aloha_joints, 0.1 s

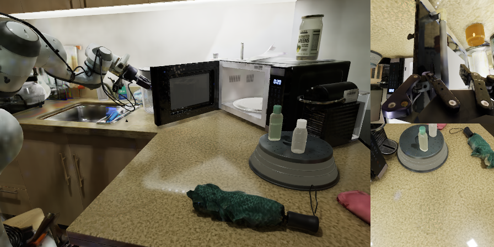R joints 72 61 -56 -62 -9 121 85, 720 411 185, 66 -49 -57, 60 80 0, 50. Camera 92 -514 392, 62 71 -33, 74 -67 -3
[1.257, 1.070, -0.971, -1.086, -0.149, 2.120, 1.477, 0.56]

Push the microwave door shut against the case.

[1.338, 0.974, -1.003, -1.320, -0.193, 2.257, 1.470, 0.56]
